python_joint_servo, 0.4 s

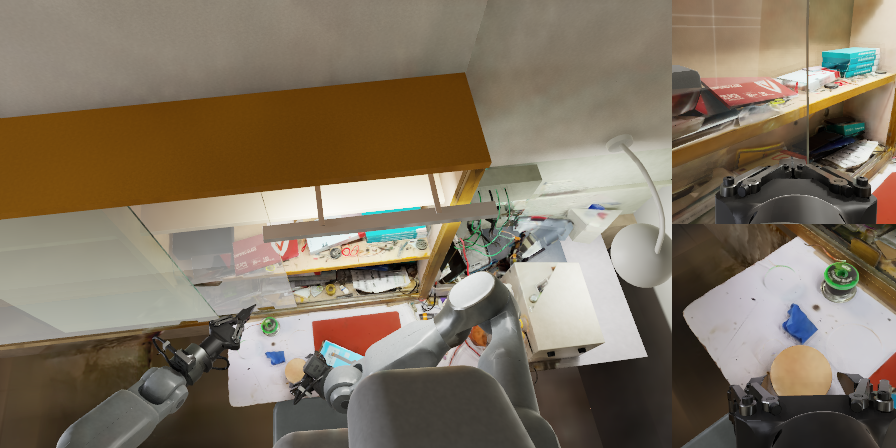R joints 3 79 -94 103 99 -11 49, 285 151 28, 29 41 -87, 82 -57 0, 79. L joints 65 -5 16 -109 -56 -25 4, 413 243 221, 73 -61 -31, -64 -76 0, 0. Camera 33 42 1423, 44 -1 -90, -6 -100 -2
right.servo_j([0.049, 1.372, -1.646, 1.792, 1.732, -0.188, 0.847])
right.gripper.move(0.079)
left.servo_j([1.135, -0.085, 0.279, -1.895, -0.983, -0.441, 0.068])
left.gripper.move(0.000)

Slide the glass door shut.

right.servo_j([0.127, 1.229, -1.644, 2.008, 1.721, -0.193, 0.907])
right.gripper.move(0.080)
left.servo_j([1.100, -0.126, 0.258, -1.861, -0.990, -0.391, 0.107])
